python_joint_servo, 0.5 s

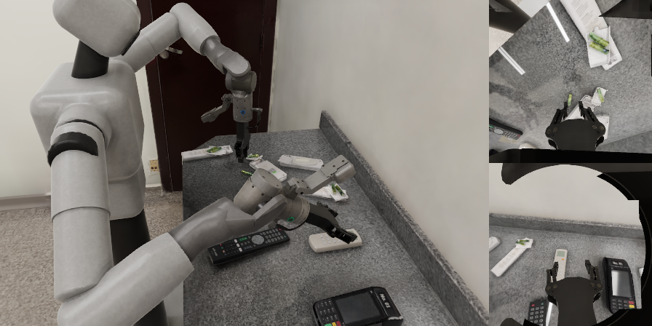R joints 11 62 -9 -116 83 48 -30, 522 -313 119, 81 10 -58, 13 -99 0, 70. L joints -115 31 120 -102 11 -53 -55, 376 94 59, 1 -1 -100, 52 85 0, 27. Camera 190 -812 666, 17 81 -56, 98 -20 1
right.servo_j([0.184, 1.074, -0.153, -2.021, 1.455, 0.830, -0.518])
right.gripper.move(0.070)
left.servo_j([-2.006, 0.549, 2.094, -1.786, 0.198, -0.922, -0.965])
left.gripper.move(0.027)

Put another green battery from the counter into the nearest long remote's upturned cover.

left.servo_j([-1.950, 0.504, 2.034, -1.732, 0.304, -1.013, -0.916])
